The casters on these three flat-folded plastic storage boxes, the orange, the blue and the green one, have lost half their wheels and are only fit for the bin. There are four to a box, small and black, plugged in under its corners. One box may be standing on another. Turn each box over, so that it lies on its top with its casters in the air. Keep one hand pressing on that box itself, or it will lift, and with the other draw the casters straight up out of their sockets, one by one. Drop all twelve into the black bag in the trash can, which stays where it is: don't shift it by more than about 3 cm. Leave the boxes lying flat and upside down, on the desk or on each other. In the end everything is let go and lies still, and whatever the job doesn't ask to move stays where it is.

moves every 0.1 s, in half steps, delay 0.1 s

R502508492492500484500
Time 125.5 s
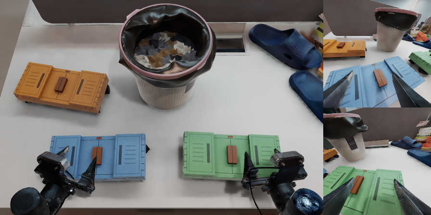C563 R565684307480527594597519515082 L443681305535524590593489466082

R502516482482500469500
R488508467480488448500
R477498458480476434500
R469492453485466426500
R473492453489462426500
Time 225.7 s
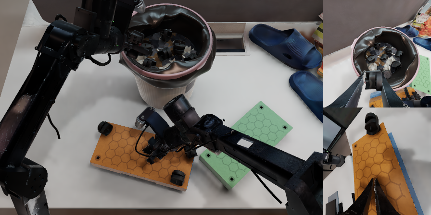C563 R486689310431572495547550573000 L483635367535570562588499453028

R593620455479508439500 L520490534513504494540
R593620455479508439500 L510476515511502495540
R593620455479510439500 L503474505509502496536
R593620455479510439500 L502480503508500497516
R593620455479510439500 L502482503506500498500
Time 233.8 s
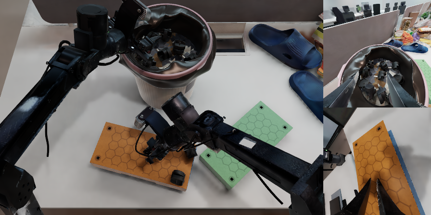C563 R489686308438578494553547570011 L491635370567540563566508425056

R619458484482550423525 L476514345519562528482
R627456478483550420518 L475522346521558532487
R617454492490552427526 L481550359526556536481
R604456508495554434518 L486574370528554539487
R567514503496538457524 L495606391528554542481
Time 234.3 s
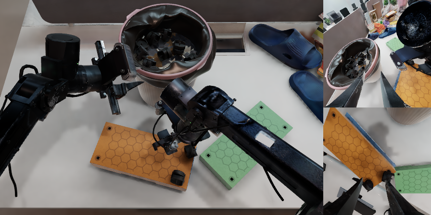C563 R511673309484599503591513539049 L486638337579549537522533408027

R541568492494520477516 L501622403527554540487
R518584488493506490509 L500634416523552538482
R506566498 L498636422522550536488
R506546498501500497500 L498630432519544528500
R510538493498500494500 L497624442519540521500
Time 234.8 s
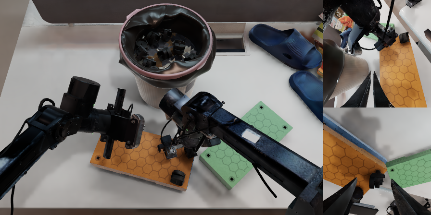C563 R517685309498600501596501528070 L486667316573567515474547416000

R510522493497500495460 L496598462513526513500
R511512495498500497460 L496580476506516508500
R508506494498500497460 L497554488501508504500
R507502493498500497463 L495540489498504504500
R502500492499498498472 L488534486494500509500
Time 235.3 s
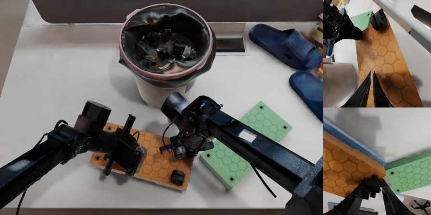C563 R518689309500600500596500527029 L485686309569572509457550424000

R503500493499498498472 L481538482490498514500
R503500493499498498472 L466552470484496523500
R503500493 L449574459477492534500
R503500493 L434592448471492543500
R503500493 L419610436465490552500
R503500493 L420604438468490550500
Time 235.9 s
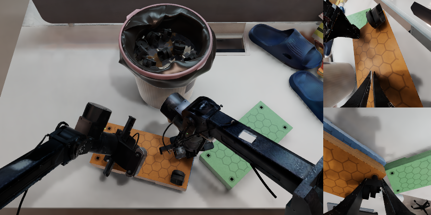C563 R518689309500600501596499527029 L485688309568573509457549424000

R501500494 L421602439468490550500
R501500494 L421602439469490552500
R501500494 L421602439469490552500
R501500494 L421602439469490552500
R501500494 L421602439469490552500
R501500494 L421602439468490553500
R499500496 L421602439468490553500
R499500496 L421602439468490553500
R501500494 L421602439468490553500
R499500496 L421602439468490553500
R499500496 L421602439468490553500
R499500496 L421602439468490553500
R499500496 L421602439469490552500
R501490494 L421602439469490552500
R503482493496500498490 L421602439469490552500
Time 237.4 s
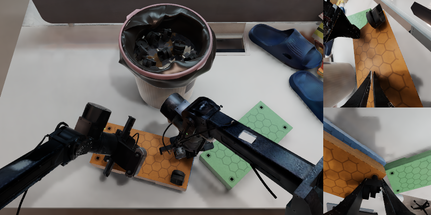C563 R518689309501600501596499527029 L485688309568572509457550424000

R502472496 L421602442468490553500
R502468503 L420602445469490552500
R501468509 L419602446470490553500
R501470512 L419602446470490553500
R499468517508502502490 L419602446470490553500
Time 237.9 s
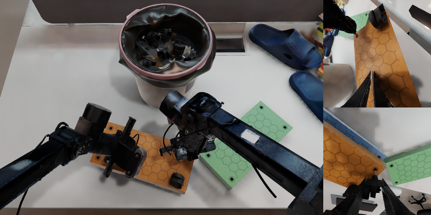C563 R519684305502600495596499528029 L485688308569572507457549424000

R502468528513502501490 L419602446472490552500
R500452536517502503490 L419602446473488554500
R494436545522502507490 L419602446473488554500
R492406568537502519490 L419602446472490555500
R494386585549500527490 L420602448472488555500
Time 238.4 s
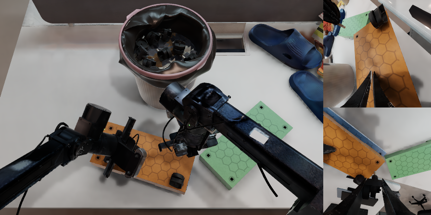C563 R517672306498600497596503528029 L485688308569572507457549424000

R499366599561500534490 L419602446472490555500
R501358603566500535490 L419602446472490555500
R500354613571500535490 L419602446472488555500
R499352621573500533490 L419602446472490555500
R491372643574498528490 L419602446472490555500
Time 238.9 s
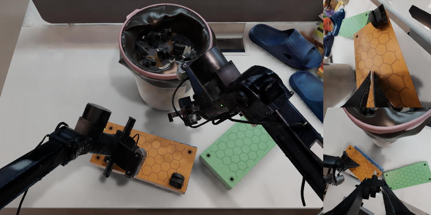C563 R517643321471590533592517535028 L485688308569572507457549424000

R486388660573498526490 L419602446472490555500
R479424675568498520490 L419602446472490555500
R476450681564498513490 L419602446473490554500
R479470682559500509490 L419602446473490554500
R482478680559504509490 L419602446473490554500
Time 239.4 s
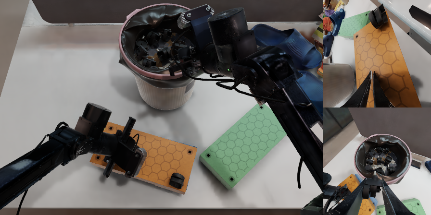C563 R512631353456565562587515547028 L485688308569572507457549424000

R488482674559506509490 L420602448472488555500
R489486668558506507490 L420602448472488555500
R499496635547506505490 L419602446472490555500
R505498605538508503490 L419602446472490555500
R510474563529508504540 L419602446473490554500
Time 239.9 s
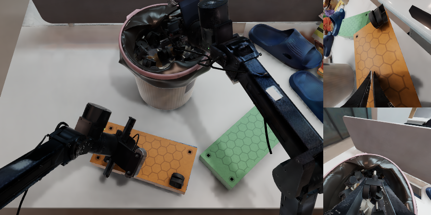C563 R507640384452545575586504552028 L485688308569572507457549424000

R515460538522510504540 L419602446473490554500
R517454525519510504536 L420602448473490554500
R517458525519510504515 L419602446472488555500
R519460526517510503500 L419602446472490555500
R519462526517510503500 L419602446472488555500
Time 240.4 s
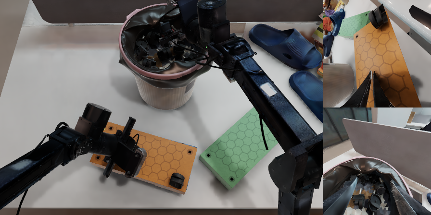C563 R506640387452542577585503552069 L485688308569572507457549424000

R518464524517510503500 L419602446473490554500
R516472521514508503500 L419602446473490554500
R511482512508506502500 L419602446472488555500
R506492506 L419602446472490555500
R501496502 L419602446472490555500
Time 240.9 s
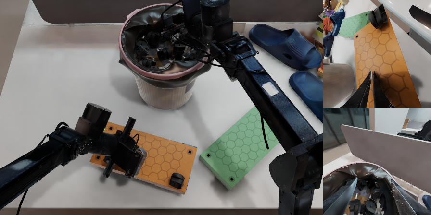C563 R508636390454536581587500549069 L485688308569572507457549424000

L419602446472490555500
L419602446473490554500
L419602446473490554500
L420602448473490554500
L419602446472488555500
L419602446472488555500
L420602448472488555500
R500508457487494492500 L419602446472488555500
R497518413475490481500 L419602446472490555500
